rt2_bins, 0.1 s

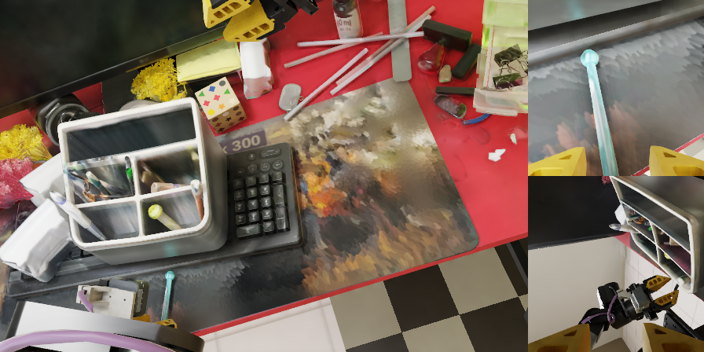R 364 105 296, -7 89 -45, -1 -45 -89, 22. L 159 325 38, 62 -36 -70, -46 -89 4, 28. Camera -110 45 735, 53 11 -84, -21 -94 -26

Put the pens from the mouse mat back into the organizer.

0 128 128 128 128 128 128 193 129 128 127 128 128 128 178
